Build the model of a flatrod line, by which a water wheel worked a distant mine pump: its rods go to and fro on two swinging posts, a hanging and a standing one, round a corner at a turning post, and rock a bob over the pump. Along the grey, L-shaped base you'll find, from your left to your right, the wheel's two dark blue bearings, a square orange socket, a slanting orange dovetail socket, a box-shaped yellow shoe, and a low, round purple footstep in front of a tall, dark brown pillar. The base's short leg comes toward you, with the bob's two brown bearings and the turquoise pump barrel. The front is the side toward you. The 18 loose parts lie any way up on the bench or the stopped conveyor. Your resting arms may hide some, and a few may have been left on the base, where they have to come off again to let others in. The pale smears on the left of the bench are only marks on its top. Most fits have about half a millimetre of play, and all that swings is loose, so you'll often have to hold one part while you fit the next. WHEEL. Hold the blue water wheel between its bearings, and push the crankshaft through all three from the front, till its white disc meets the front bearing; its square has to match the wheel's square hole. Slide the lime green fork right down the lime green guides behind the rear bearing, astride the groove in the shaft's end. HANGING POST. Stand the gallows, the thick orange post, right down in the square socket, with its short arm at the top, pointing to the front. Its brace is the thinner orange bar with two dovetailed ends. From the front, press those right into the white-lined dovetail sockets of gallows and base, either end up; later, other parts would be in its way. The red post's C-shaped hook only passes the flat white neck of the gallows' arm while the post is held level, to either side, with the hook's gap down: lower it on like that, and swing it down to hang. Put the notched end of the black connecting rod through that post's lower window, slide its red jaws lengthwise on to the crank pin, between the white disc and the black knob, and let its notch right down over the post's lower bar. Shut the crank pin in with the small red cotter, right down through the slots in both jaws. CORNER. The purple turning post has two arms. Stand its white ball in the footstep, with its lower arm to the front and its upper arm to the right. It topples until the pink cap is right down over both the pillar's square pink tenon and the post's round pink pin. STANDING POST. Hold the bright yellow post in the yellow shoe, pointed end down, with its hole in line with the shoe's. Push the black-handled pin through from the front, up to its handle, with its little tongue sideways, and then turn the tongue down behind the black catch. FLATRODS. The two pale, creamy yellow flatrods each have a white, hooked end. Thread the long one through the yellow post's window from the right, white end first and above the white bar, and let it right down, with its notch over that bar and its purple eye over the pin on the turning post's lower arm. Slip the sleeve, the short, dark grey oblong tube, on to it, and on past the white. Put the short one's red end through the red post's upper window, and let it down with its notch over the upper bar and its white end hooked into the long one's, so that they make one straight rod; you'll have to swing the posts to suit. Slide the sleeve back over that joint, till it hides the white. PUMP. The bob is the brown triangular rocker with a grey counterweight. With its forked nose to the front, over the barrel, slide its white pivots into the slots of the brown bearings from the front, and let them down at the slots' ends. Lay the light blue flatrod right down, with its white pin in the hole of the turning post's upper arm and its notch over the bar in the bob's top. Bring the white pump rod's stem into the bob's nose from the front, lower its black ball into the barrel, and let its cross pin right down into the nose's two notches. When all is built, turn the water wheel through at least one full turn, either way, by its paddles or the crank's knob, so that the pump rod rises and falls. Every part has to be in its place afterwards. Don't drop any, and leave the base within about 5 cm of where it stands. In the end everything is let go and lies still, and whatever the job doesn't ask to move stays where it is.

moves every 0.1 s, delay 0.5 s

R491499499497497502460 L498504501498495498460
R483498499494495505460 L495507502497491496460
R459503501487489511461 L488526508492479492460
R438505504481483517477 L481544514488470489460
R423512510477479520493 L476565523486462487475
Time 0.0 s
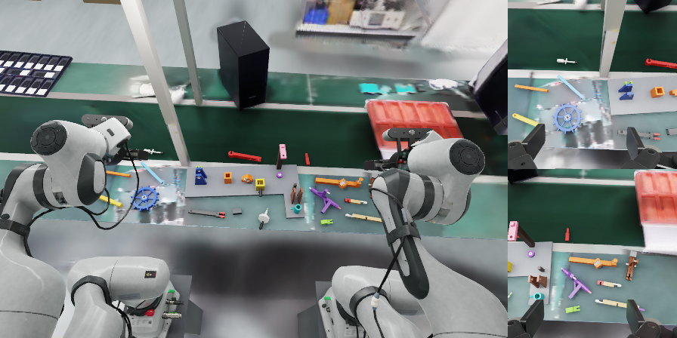C558 R603683369502587549600498500089e582642219 L403685376503587549600499495089e410642225

R418518515476477522500 L473578530484459487483
R418525519476477522500 L472587534484458488495
R419529520476477522500 L472591536484459488500
R421531520477478523500 L474591536485460490500
R421531520478479523500 L475591536486461490500
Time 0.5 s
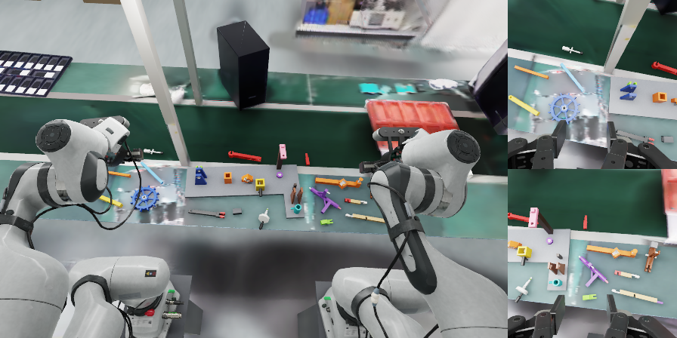C558 R590686367489592539599508509050e586638223 L400692377502590543598491515044e412638230

R422532520479481523500 L476589537487462491500
R423532520481482523500 L477588538487462492500
R423533520482483523500 L477589538487463493500
R423533520483484523500 L478591538488464494500
R423534520483485524500 L479588535489467495500
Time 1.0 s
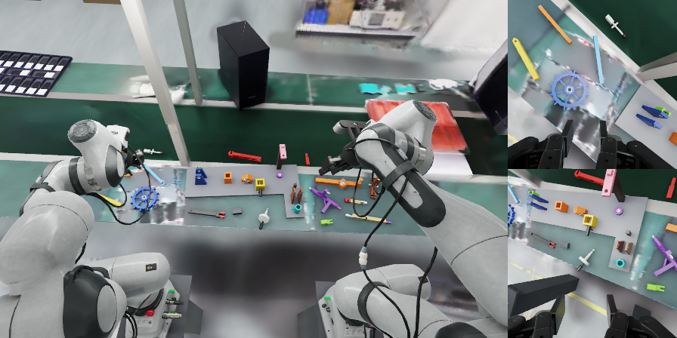C558 R558697371457590504587540529050e597622249 L391724386497596526575485564033e417620260

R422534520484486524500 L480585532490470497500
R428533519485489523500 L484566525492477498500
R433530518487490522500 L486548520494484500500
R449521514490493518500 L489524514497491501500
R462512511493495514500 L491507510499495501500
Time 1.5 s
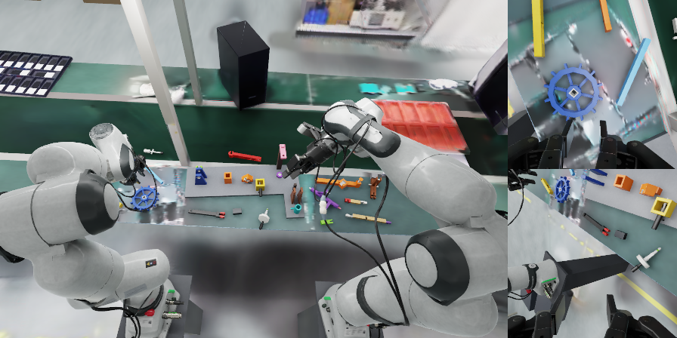C558 R531710374437573475566568532050e593615281 L384754394498599511539491591033e409616298

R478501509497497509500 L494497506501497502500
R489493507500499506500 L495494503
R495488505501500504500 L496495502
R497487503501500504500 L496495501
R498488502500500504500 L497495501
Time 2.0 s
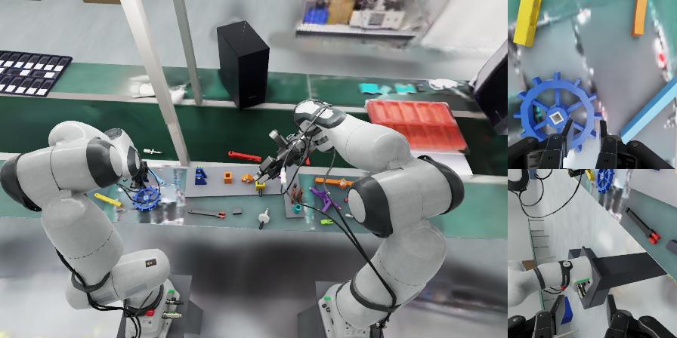C558 R504724377425546453541589523049e576623313 L380780401501600500512500599033e400627326

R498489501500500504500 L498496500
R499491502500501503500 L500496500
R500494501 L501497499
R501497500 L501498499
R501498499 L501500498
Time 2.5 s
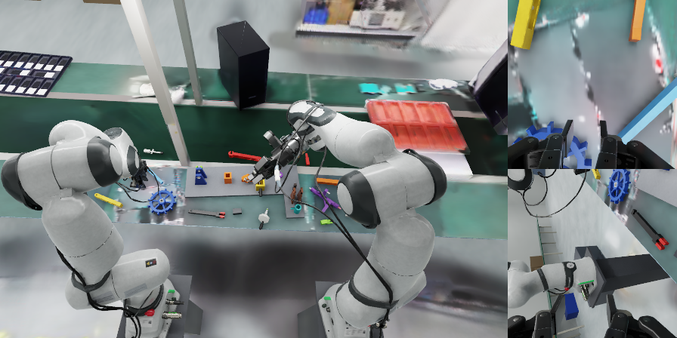C558 R499727378424542450536591521049e572627319 L379780403501600500510500600033e399627327

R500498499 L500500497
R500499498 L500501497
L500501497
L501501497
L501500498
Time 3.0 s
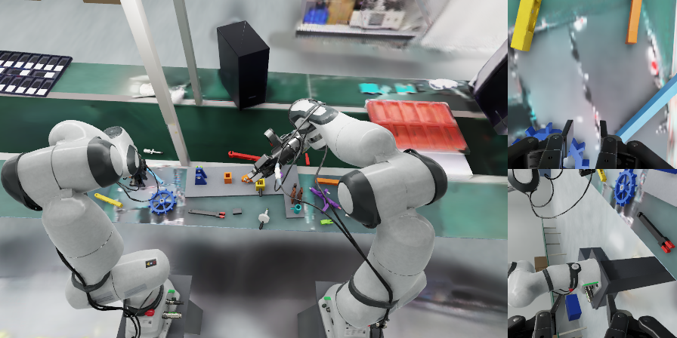C558 R499725379423539450533592521049e572627320 L379779404499600501509499600033e400627327

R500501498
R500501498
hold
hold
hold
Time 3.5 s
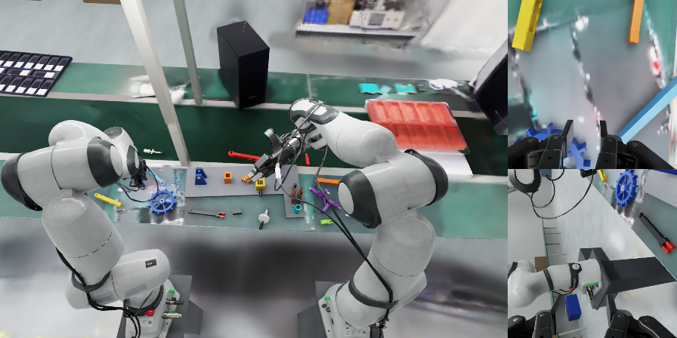C558 R499724379423539450533592521049e573627319 L379779403499600500509500600033e400627327

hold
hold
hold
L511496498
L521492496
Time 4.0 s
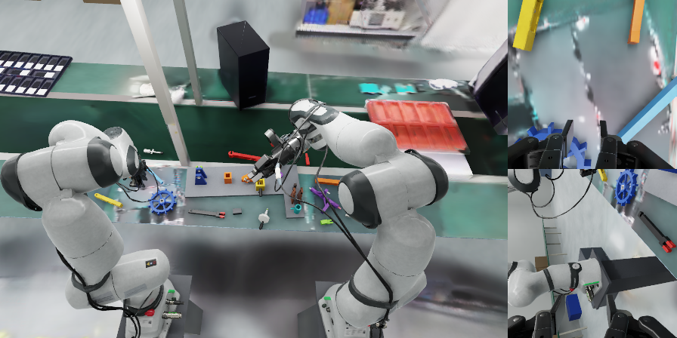C558 R499724379423539450533592521049e573626319 L379779403499600500509500600033e400627327

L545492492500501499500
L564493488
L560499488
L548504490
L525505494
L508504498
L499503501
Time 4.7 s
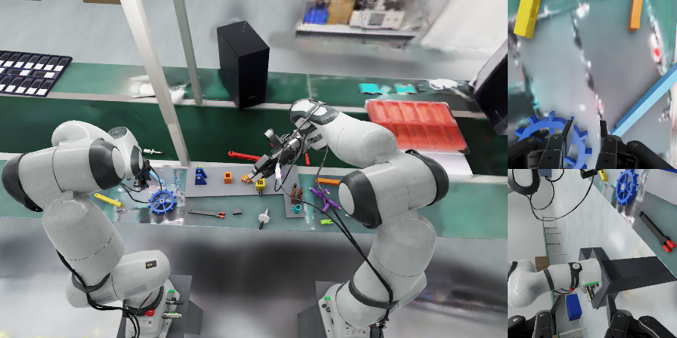C558 R499724378423539450533592521049e573626319 L386778402500600500510500600033e402626325

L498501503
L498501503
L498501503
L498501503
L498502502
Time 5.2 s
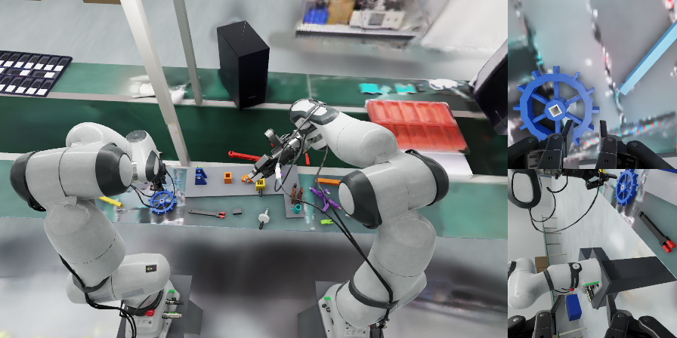C558 R499724379423539450533592521049e573626319 L401778398500600499511500599033e407624323

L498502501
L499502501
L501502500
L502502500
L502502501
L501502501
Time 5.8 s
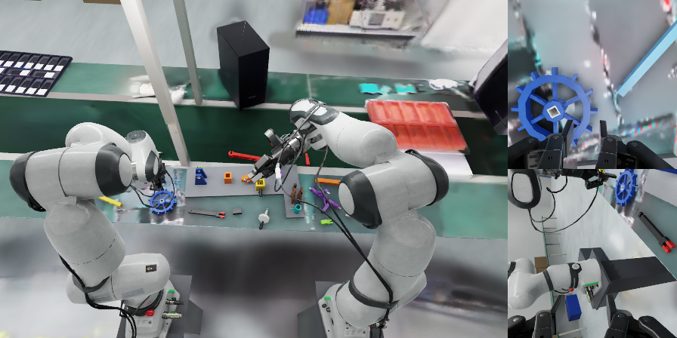C558 R499724379423539450533592521049e573626319 L401778399500600501510499599033e407624323

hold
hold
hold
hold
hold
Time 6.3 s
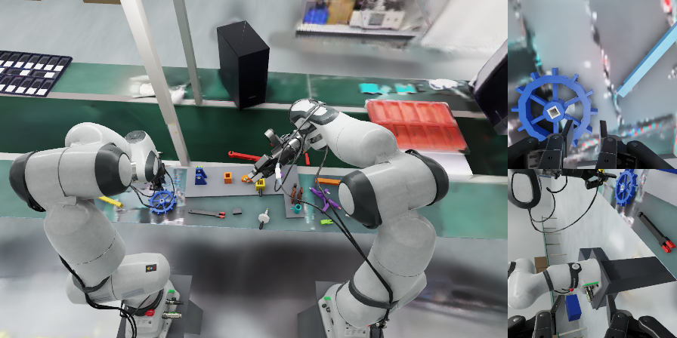C558 R499724379423539450533592521049e573626319 L400778399500600501510499599033e407624323

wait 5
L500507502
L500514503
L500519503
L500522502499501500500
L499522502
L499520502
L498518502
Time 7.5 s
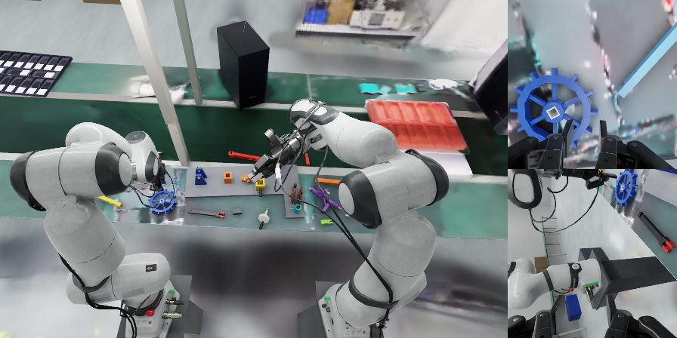C558 R499724379423539450533592521049e573626319 L400779399500600501510499599033e407625324

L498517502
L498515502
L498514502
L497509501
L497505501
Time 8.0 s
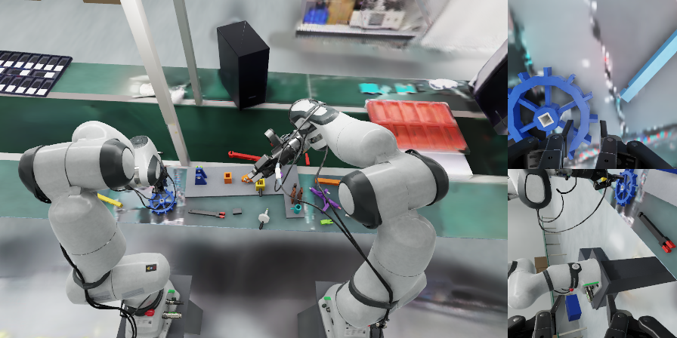C558 R499724379423539450533592521049e573626319 L401786399501600500510500600033e406628330

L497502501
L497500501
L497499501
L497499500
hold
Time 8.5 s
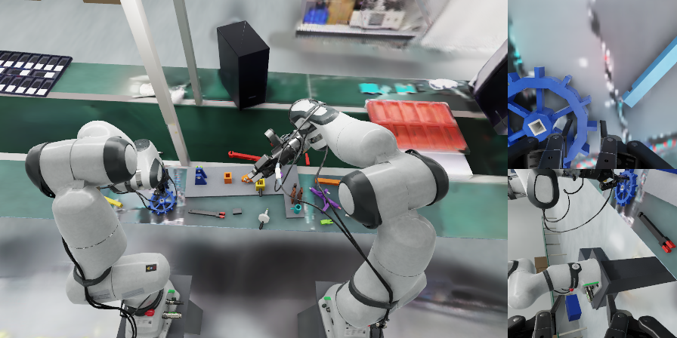C558 R499724379423539450533592521049e573626319 L401792399501600500510500600033e405631334

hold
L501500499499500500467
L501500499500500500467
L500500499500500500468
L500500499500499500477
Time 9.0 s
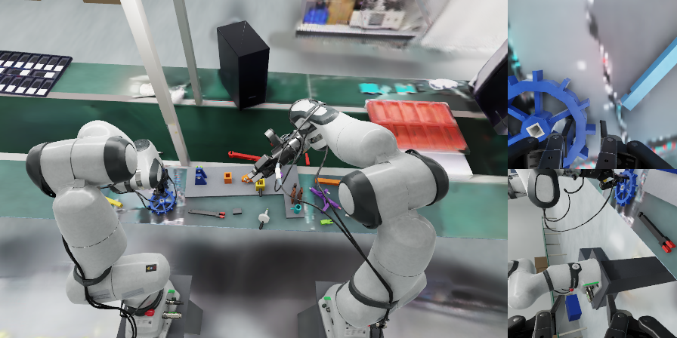C558 R499724379423539450533592521049e573626319 L400792400501600500511500599033e405631335

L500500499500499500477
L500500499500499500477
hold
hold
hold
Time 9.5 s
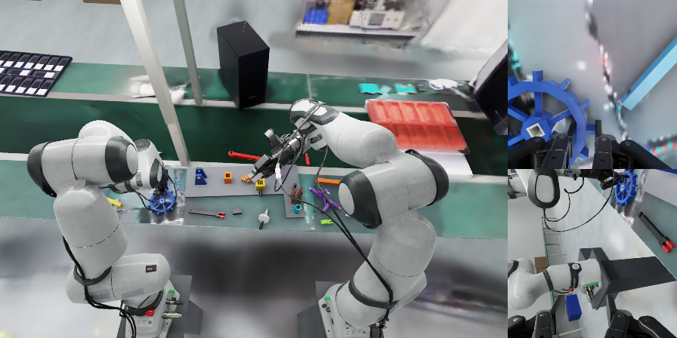C558 R499724379423539450533592521049e573626319 L400792400500600500511500599023e405631335

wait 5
L500490499
L500480499
L512462497501501499490
L525444494503501498490
L545427488506501497490
L561417481508502496490
L570415474508502495490
L573417470508502494490
L573422469508502493490
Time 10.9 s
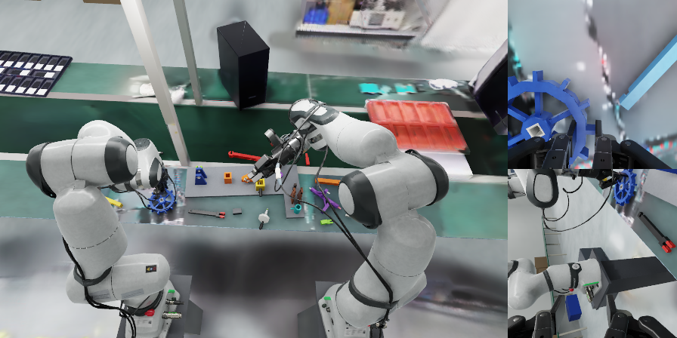C558 R499724379423539450533592521049e573626319 L401789400500600501510499599023e406630332

L572427470508503493490
L573432473508503492490
L575435475508503491490
L578439479507504489490
L580442481506504489490
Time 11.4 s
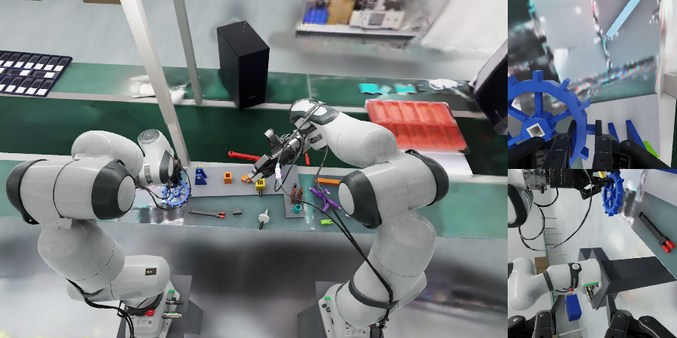C558 R499724379423539450533592521049e573626319 L424765398507599510512489599023e414619309

L577450486505504489490
L576455492504504489490
L561466498502504491490
L547474502501503493490
L528483504500502495490
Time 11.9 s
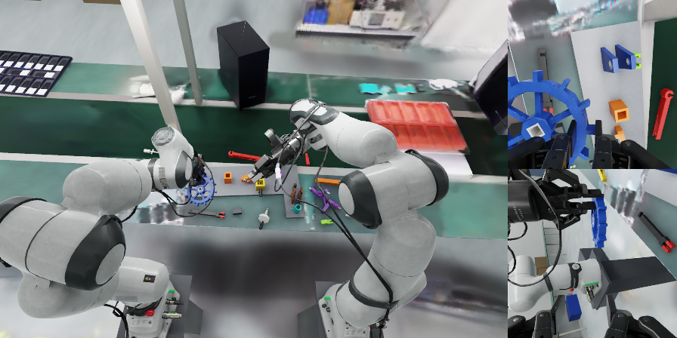C558 R499724379423539450533592521049e573626319 L454742391519596519514478597023e417615284

L517489504499501497490
L511493503
L509495503
L509495503
L509495503
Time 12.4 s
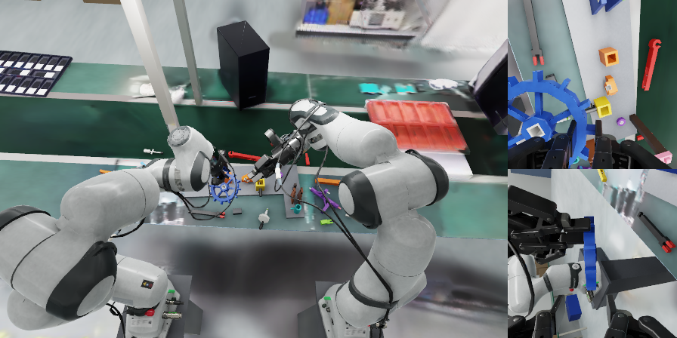C558 R499724379423539450533592521049e573626319 L477730388530593523516472595023e416615278

L508495503
L505497503
L502499502
L499500502
L497500501
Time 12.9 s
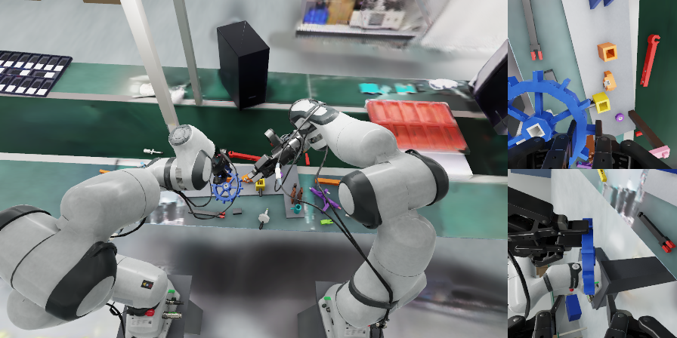C558 R499724379423539450533592521049e573626319 L479729389531592523515472595023e417615278

L498500500
hold
hold
hold
hold
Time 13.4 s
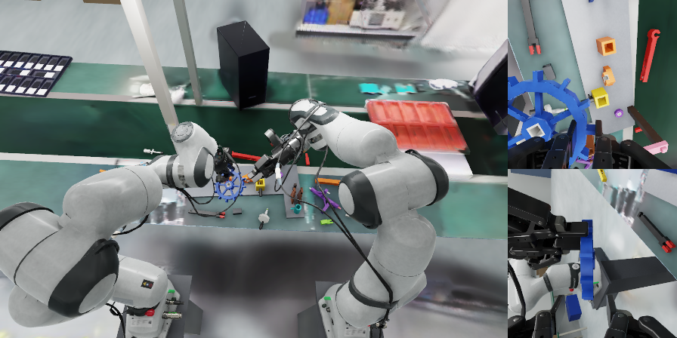C558 R499724379423539450533592521049e573626319 L481728389532592522515472595023e417615279

hold
R495503497
R490506494500499500500
R481511488
R474515484
R476515484
R480514486
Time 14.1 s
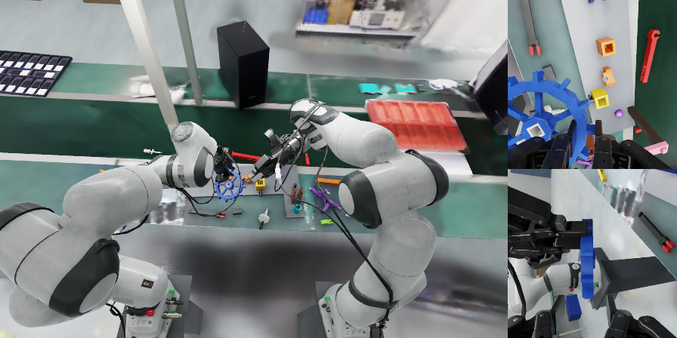C558 R499724379423539450533592521049e573626319 L481728389532592522516472595023e417615279

R489509492
R496506497
R500504501
R501503502
R501503501
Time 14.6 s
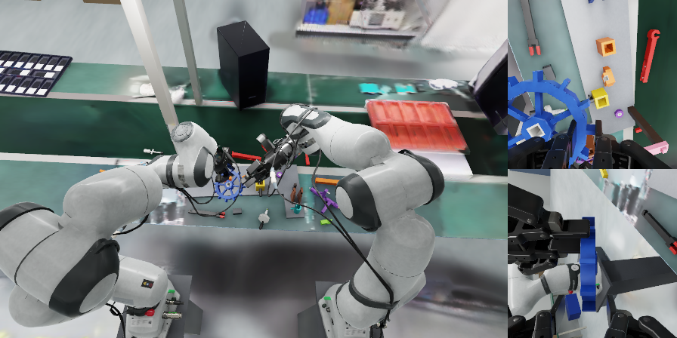C558 R491727374423539449533592521049e571626318 L481728389532592522516472595023e417615279

R502503501
R502502501
R502502501
R501501501501499501460
R501500501501499501460
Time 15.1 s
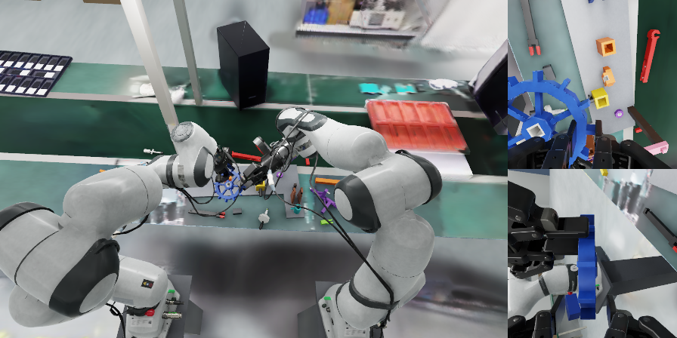C558 R489728372423539449534592521049e570626318 L481728389532592522516472595023e417615279

R500499500501499501460
R500499500501499501468
R500499500500500501483
R500499500500500501483
R500499500500500501483
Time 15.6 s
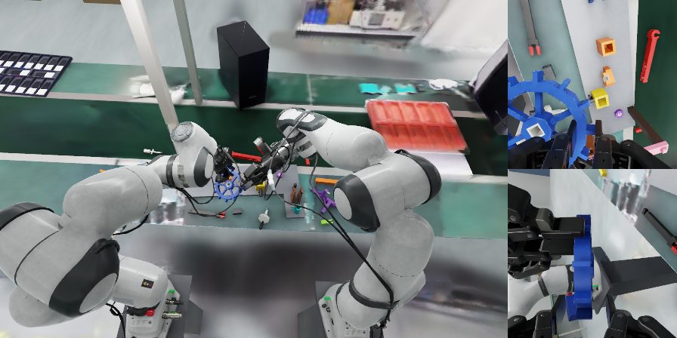C558 R490729373423539450533592521040e570627318 L481728389532592522516472595023e417615279

hold
hold
hold
hold
hold
hold
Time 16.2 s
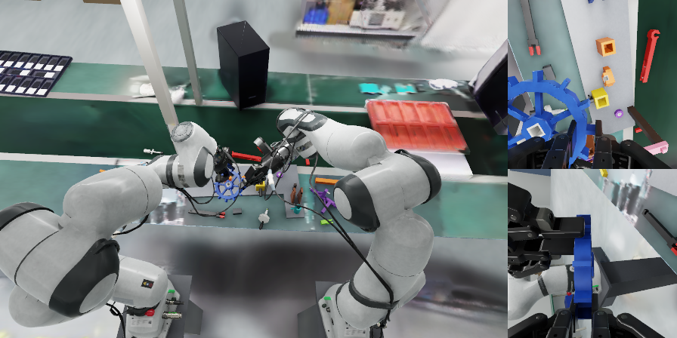C558 R490729373423539450533592521017e570627319 L481728389532592522516472595023e417615279

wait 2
L499500500500500500514
L499500500500500500512
L499500500500500500512
L499500500500500500507
R498498498 L500501500
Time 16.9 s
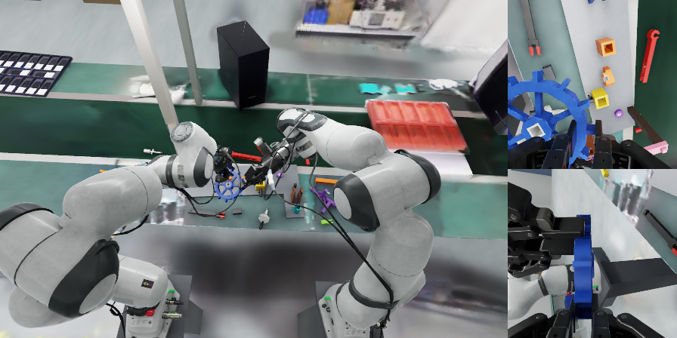C558 R490729373423539450532592522017e570627319 L481728389532592522516472595023e417615279

R497497497 L500502500
R497497497 L501502500
R498497498 L501502500
R499497499 L501502500
R499498500 L501502500
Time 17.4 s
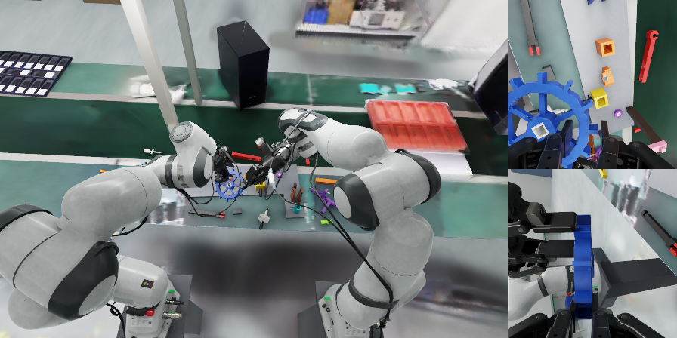C558 R490730373422539450532592521017e570627319 L480728389532592522516472595035e417615278

R499498500 L501501501
R499498500 L502501501
R499498500 L502501501
R500498500 L502501501
R500498501 L502501501
R501498501 L502501501
L502501501
L501498500
L500496500
L498492499
L497488498
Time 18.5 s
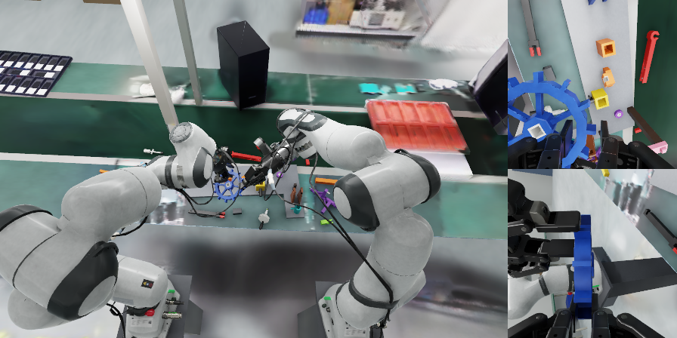C558 R489729372423538449532592521017e570627319 L480728389532592522516472595035e417615278

L494479496
L490471494
L488468493
L487469493
L488478494
L489486496
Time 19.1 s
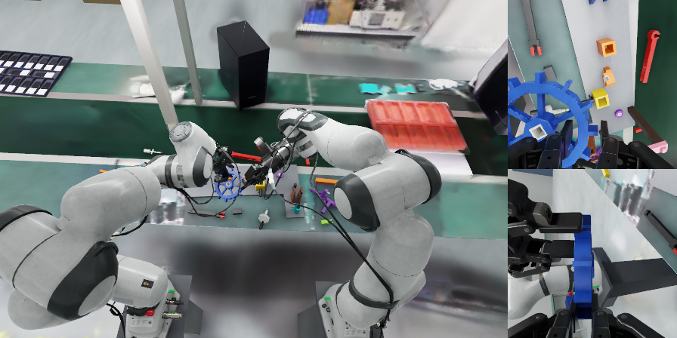C558 R490729373422538450532592521017e570627319 L480727389532592521516473595035e417615277

L490493498
L490497499
L490498499501499503500
L490498499501499503500
L491498499
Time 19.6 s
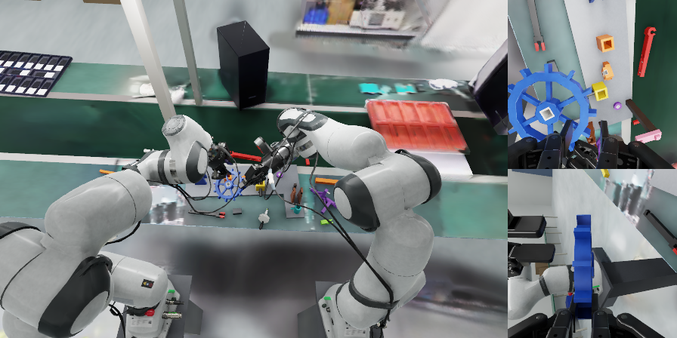C558 R490729373423538450532592521017e570627319 L480719387535591521516472595035e415616271

L493498498
L496498498
L499499498
hold
hold
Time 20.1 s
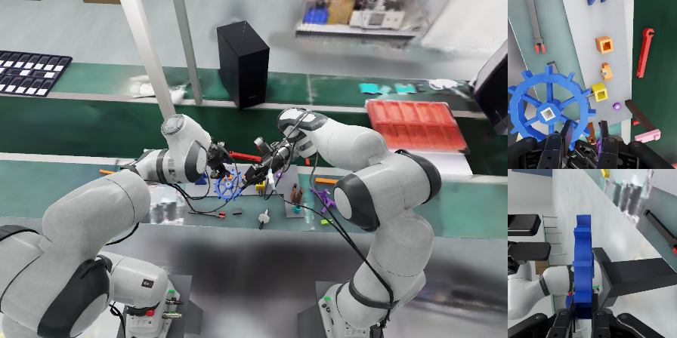C558 R490729373423538450532592521017e570627319 L478718387534592521517472595035e415616270

L502501500
hold
hold
hold
hold
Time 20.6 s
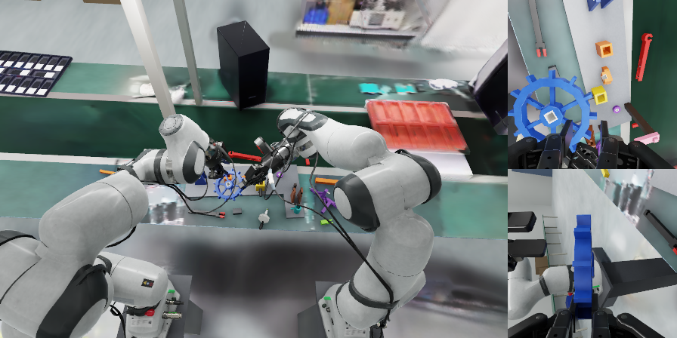C558 R490729373423538450532592521017e570627319 L477717387532592522516472595035e414617268

R507497504 L502501492500504501532
R515494509 L503501482501508503532
R529486517 L511509464501520506532
R539478524 L517514449502530509520
R546471530 L525524444503539511507
R548469532 L530532446503543512500
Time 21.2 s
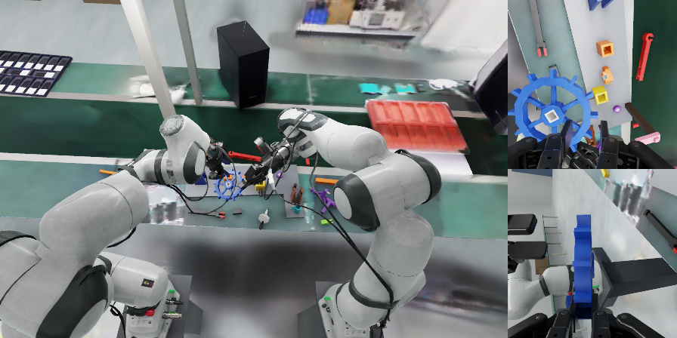C558 R490729373423538450532592521017e570627319 L477718386532592522516472595035e414617268

R551466523504496500490 L534540455503545511500
R553464513508494499490 L536546463502546511500
R553451508517489497490 L540554473501546511500
R553439506526485497490 L544560482500547510500
R540430511534481497490 L549565490498547509500
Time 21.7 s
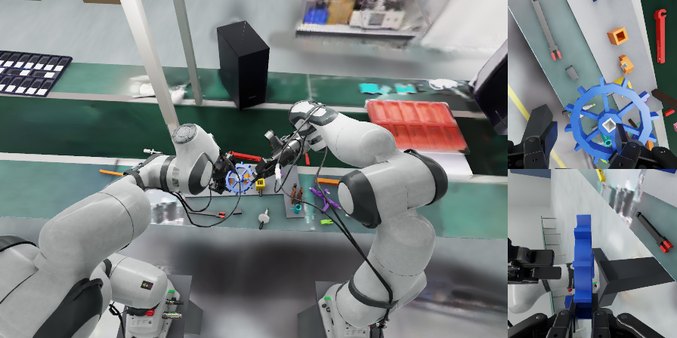C558 R499726378422539450533592521017e573627319 L481722375528595515540474588067e413617265

R526426516539479498490 L553567495496547508500
R504432522541478498490 L556571503495547507500
R488441528541478497490 L557574508494547507500
R467454536542478496490 L554574515494543506500
R452463541542477496490 L551573520493540505500
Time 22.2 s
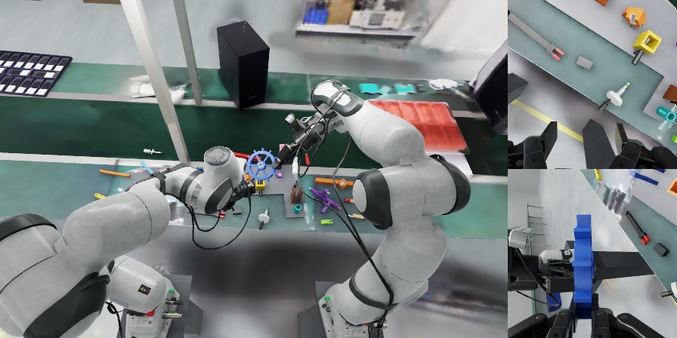C558 R520713386428548450534587535017e579624316 L491737359516598507584483551067e416616271

R438474545540478496490 L541560521494530503500
R429482548538479496490 L531548520495522502500
R425494548533481497490 L520531514496514501500
R423503548529483497490 L513517507498509500500
R432515544521487497490 L508508502499506500500
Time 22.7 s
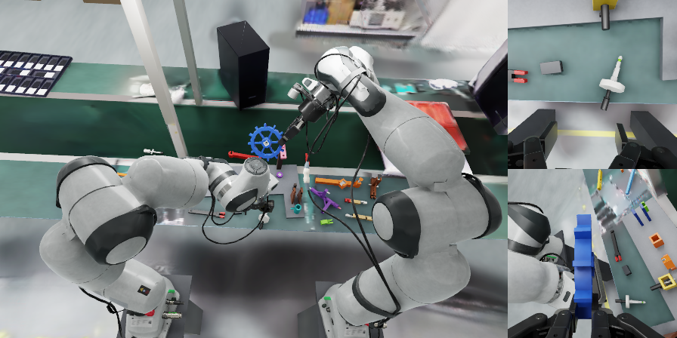C558 R522685394442575468522552582017e583618301 L505761360501600500600499490067e430619304

R442524539515490498490 L505505499499504500500
R454536530509493499490 L504505499499504501500
R463544523506495499490 L503505499499504501500
R472541517504496499490 L503505499499503501500
R477534512503496499490 L503505499
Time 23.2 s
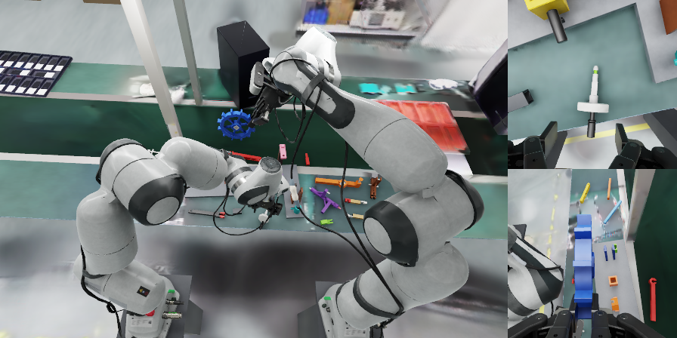C558 R495678407449586493504511599017e577618301 L513774366499600496595500470067e439629323

R485521509503496500490 L503505499
R491511508503497500490 L502505500
R495504507503497501490 L501504500
R496502507503497501490 L501502500
R496502506502497501490
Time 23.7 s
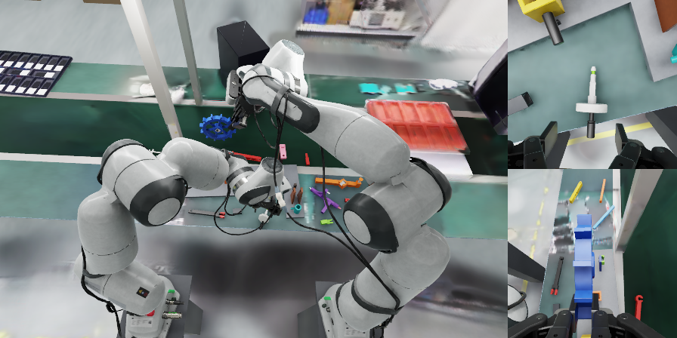C558 R480690413450587497499503600017e570622308 L514774366498600496594500467067e440629323

R496502506502497500490
R496503505
R496503505
R497502505
R498501505
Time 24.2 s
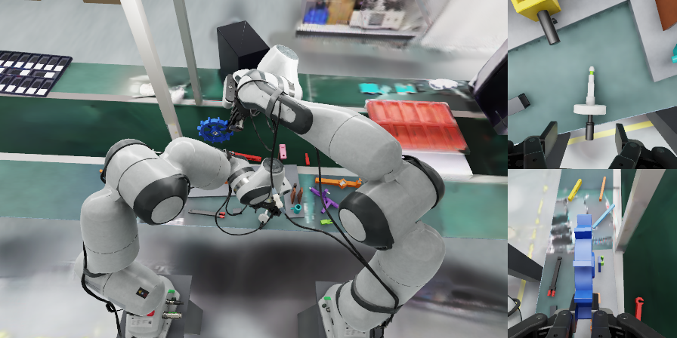C558 R478694413451587498499502600017e568623310 L514776366498600495594500466067e441630324

R499500504
R500499502
hold
hold
R501500498
